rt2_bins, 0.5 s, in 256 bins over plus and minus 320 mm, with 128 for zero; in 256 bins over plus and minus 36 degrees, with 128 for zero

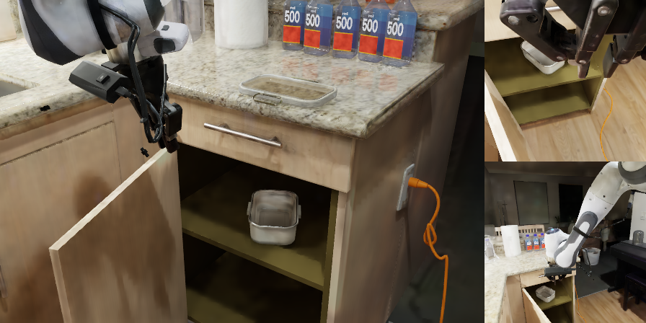R 604 184 -32, 23 -11 -97, -33 -94 3, 22. Camera -39 -345 328, 78 46 -43, 51 -86 0

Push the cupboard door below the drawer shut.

0 90 164 104 140 151 165 192
